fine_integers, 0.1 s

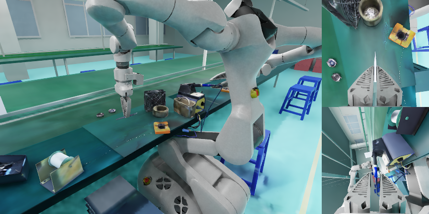R 152 -160 189, 47 86 -17, -28 -4 -96, 35. L 376 290 71, 2 0 -100, -98 20 -2, 8. Camera -287 745 462, 62 -67 -40, -73 -69 1
15170,-16033,18855,-16316,6224,-2016,3528,37617,28963,7134,-19754,24200,-200,830

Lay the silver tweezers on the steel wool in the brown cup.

15179,-16026,18871,-16312,6223,-2014,3646,37502,28805,7264,-19815,24173,-148,119
